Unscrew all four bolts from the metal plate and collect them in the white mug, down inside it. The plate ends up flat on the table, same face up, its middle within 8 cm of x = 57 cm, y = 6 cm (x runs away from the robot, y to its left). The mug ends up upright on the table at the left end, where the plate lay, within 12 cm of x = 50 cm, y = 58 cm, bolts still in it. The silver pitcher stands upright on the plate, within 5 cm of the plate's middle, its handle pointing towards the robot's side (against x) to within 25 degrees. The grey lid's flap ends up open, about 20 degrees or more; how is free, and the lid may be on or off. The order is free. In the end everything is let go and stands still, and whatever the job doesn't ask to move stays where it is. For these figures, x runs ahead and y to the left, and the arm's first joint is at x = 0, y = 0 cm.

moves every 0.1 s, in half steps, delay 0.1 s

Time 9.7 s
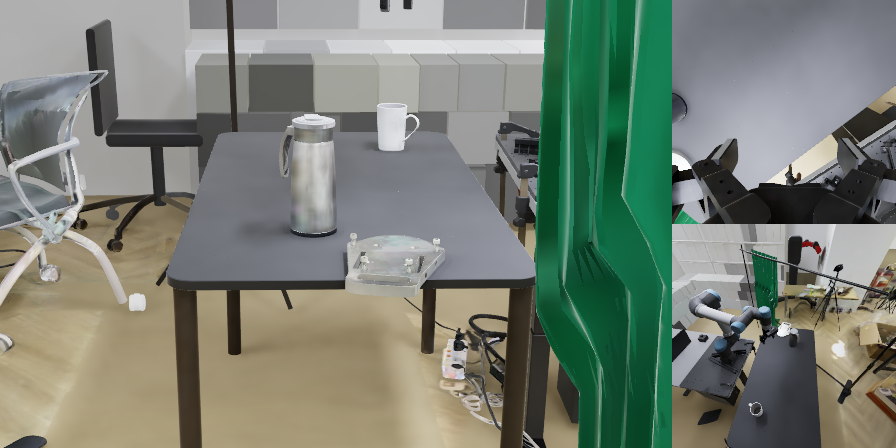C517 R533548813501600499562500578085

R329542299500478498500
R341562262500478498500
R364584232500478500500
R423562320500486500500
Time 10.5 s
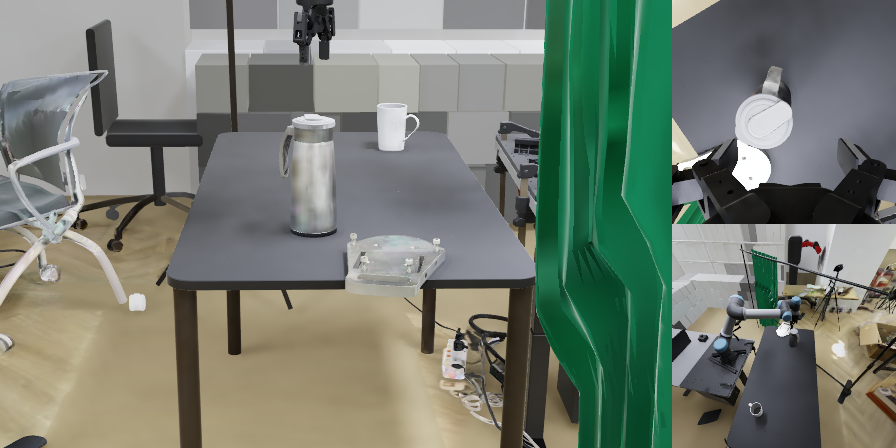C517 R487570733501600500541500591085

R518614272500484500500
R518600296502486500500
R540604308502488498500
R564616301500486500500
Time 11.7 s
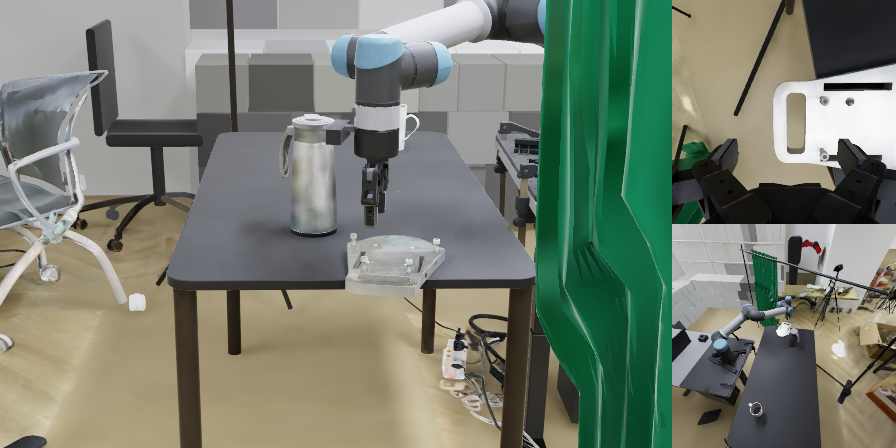C517 R516623642500600500519500598085

R509512495
R504508499
R504508499
R504508501
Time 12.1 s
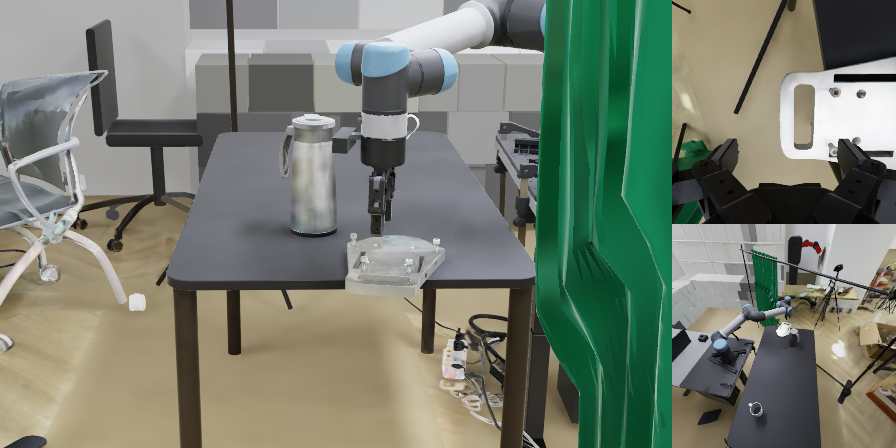C517 R517624640500600500519500598085

R504506501
hold
hold
hold
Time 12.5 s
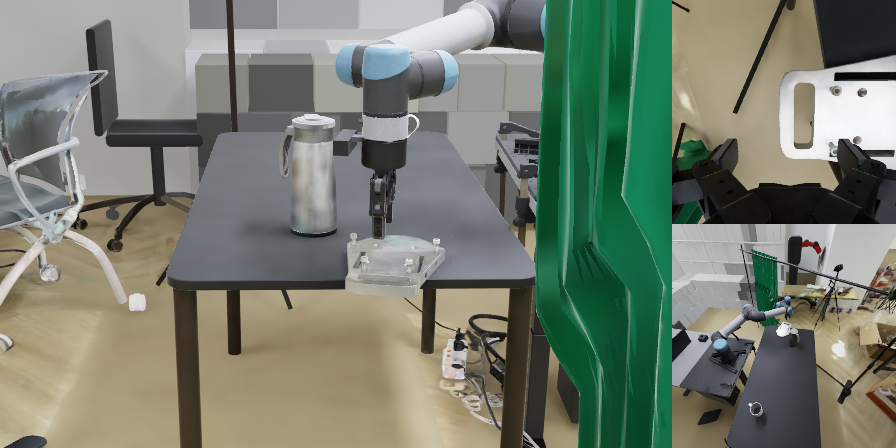C517 R518625640500600500519500598085

hold
R500512500500500500460
R502524500500498500460
R502534500500498500460
R502536502500498500465
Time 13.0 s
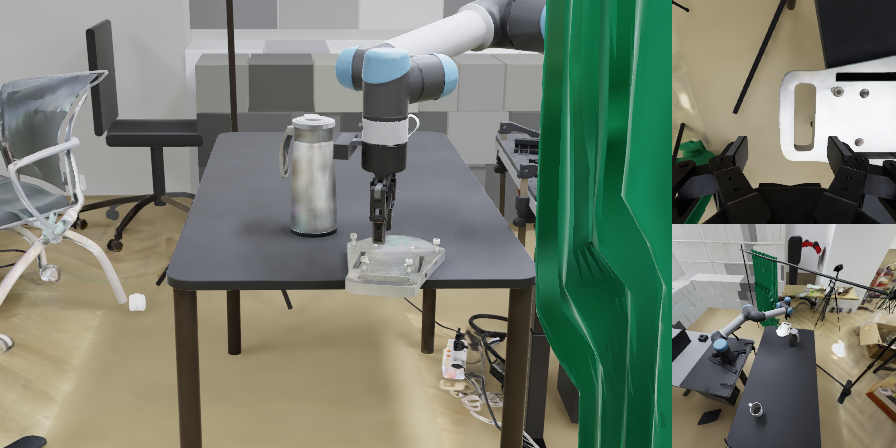C517 R518627640500600500519500598061

R500536502500500500480
R500536502500500500492
R500536500
R500532500
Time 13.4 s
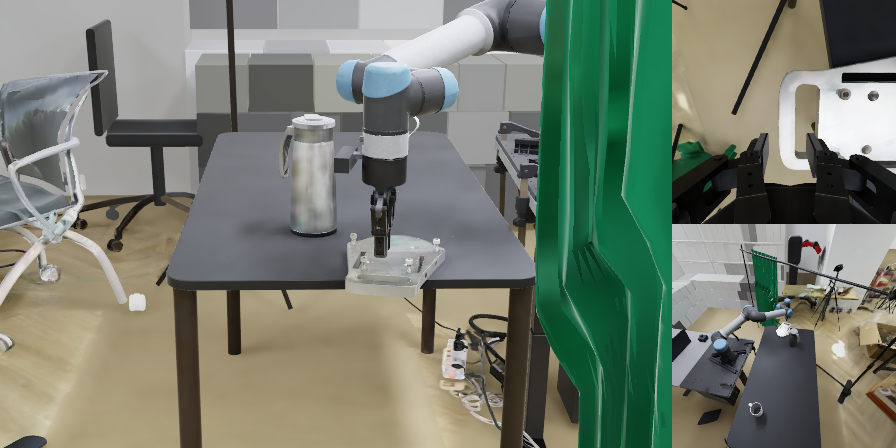C517 R518632640500600500518500598034

R500532502
R500534502
R502536502
R500534500
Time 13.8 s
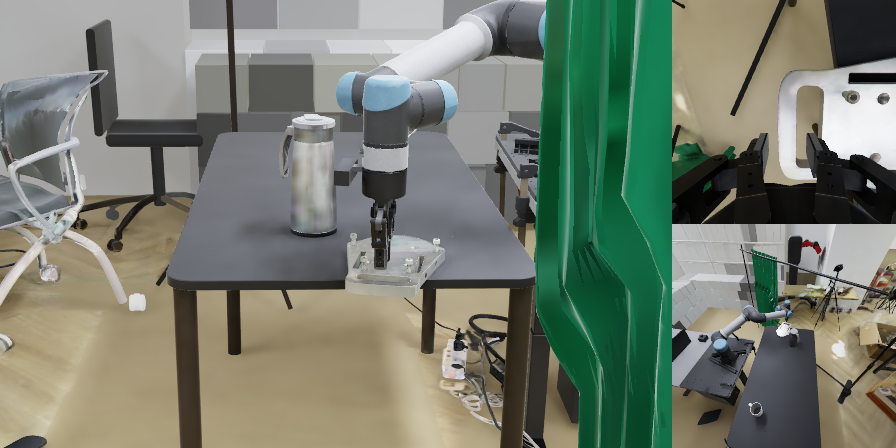C517 R518639640500600500518500598034

R500530502
R500528500
R500524502
R500522502
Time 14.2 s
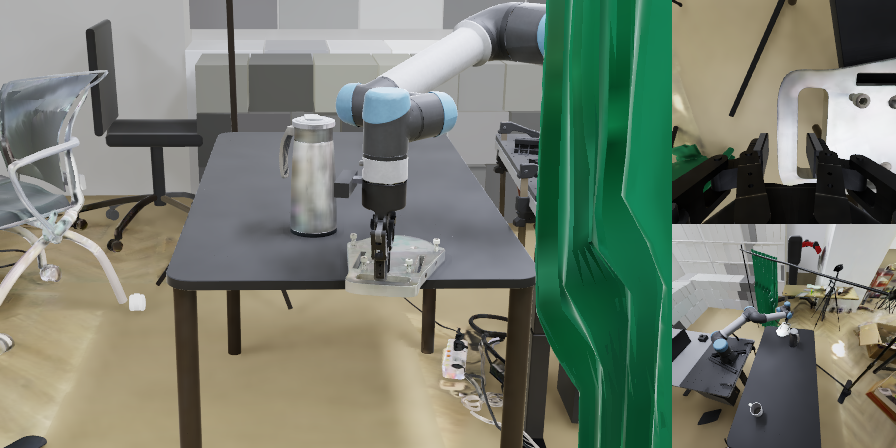C517 R518643640500600500518500598034

R500520502
R500518500
R500518502
R500516502
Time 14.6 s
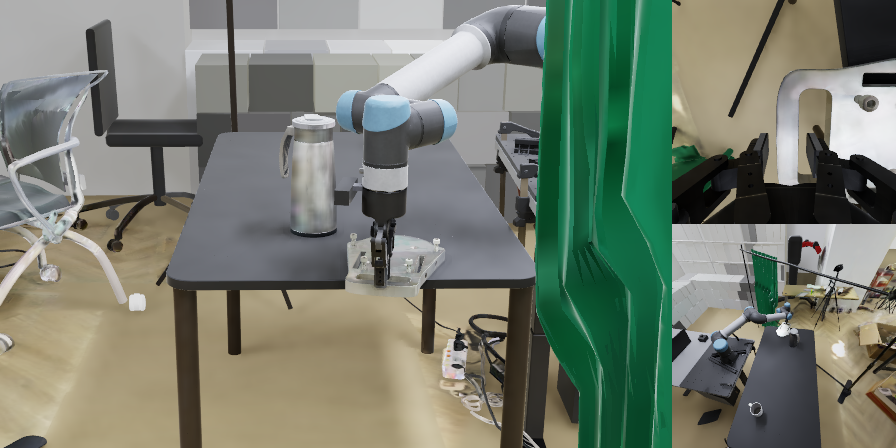C517 R518646640500600500518500598034

R498514502
R498514500
R498512500
R498508500
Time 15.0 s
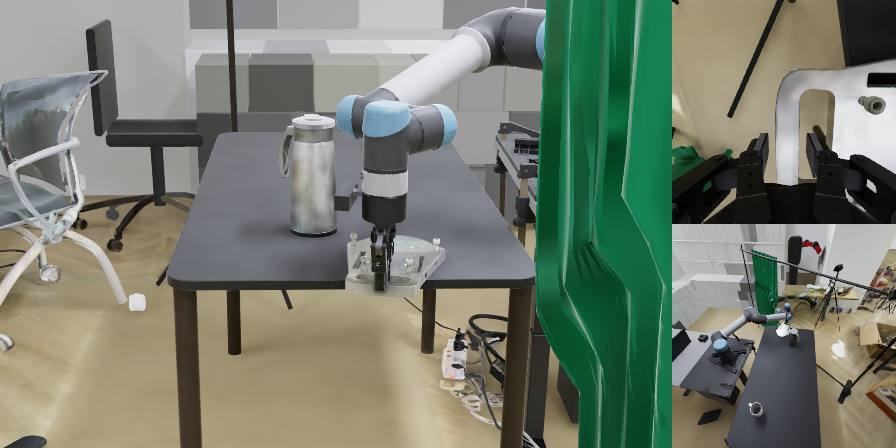C517 R518649640500600500518500598034

R498506500
R498508500
R498508500
R498506500
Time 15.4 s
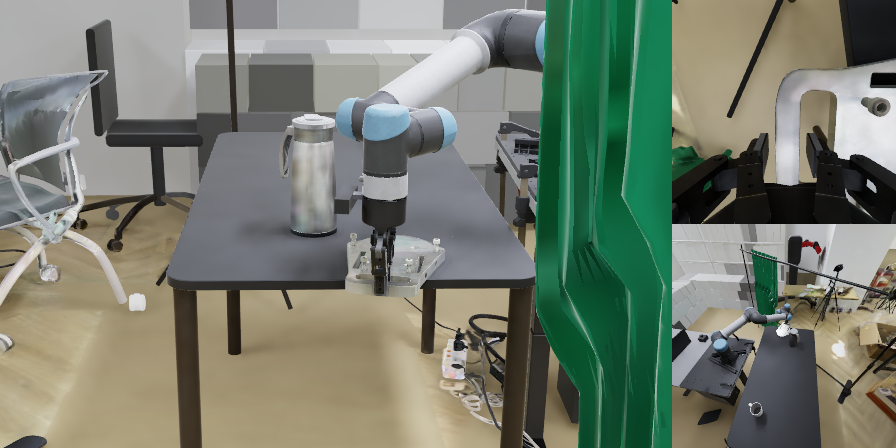C517 R518650640500600500518500598034

R498502500
R498498500
R498498502500498500466
R498498502500498500466
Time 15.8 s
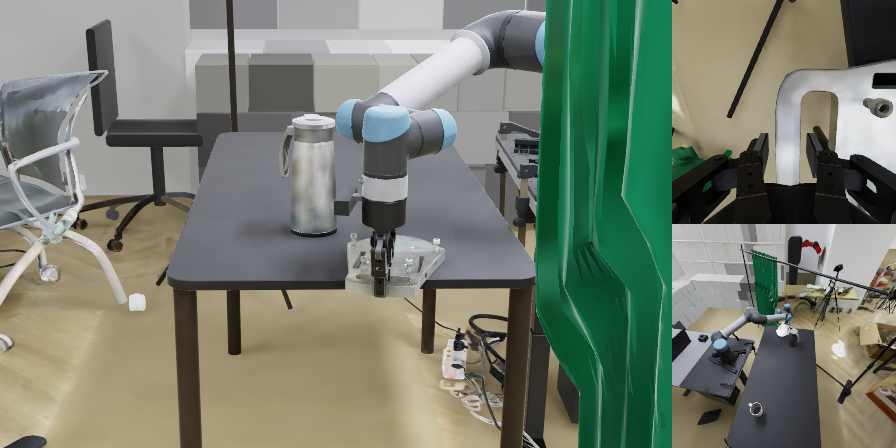C517 R518650640500600500518500598033

R498498500500500500468
R498498500500500500482
R498498502500500500482
R500498502500500500482
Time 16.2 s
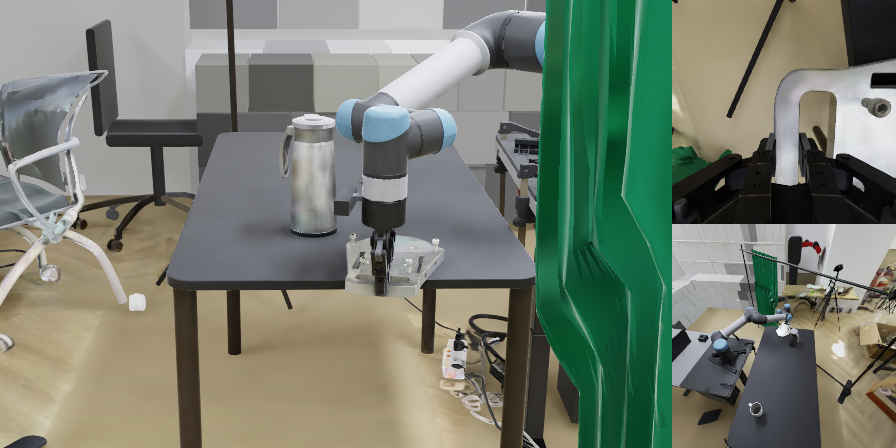C517 R518650640500600500518500598018

hold
hold
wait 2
R500490500496500499490
R500482500492500501490
